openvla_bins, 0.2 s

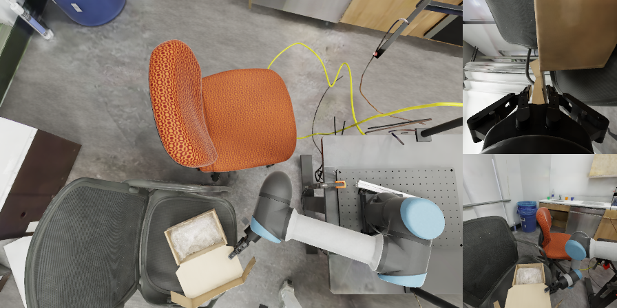R 3 445 1250, -72 68 -13, -2 16 99, 36. Camera 1868, 0 -15 -99

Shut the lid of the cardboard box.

127 129 128 128 128 128 108
